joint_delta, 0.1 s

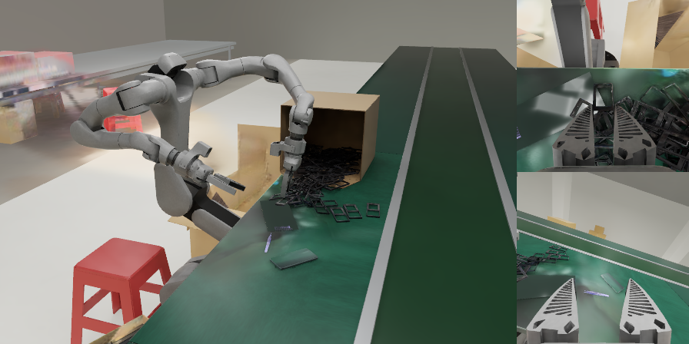R joints -155 6 4 -168 -20 -23 17, 365 -250 184, 94 1 -35, 12 -95 28, 119. L joints -18 35 125 -90 -1 -40 -61, 427 120 41, -16 -3 -99, -2 100 -2, 48. Camera 946 -1674 810, -31 89 -34, 94 33 0

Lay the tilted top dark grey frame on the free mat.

L494502500497494499496493
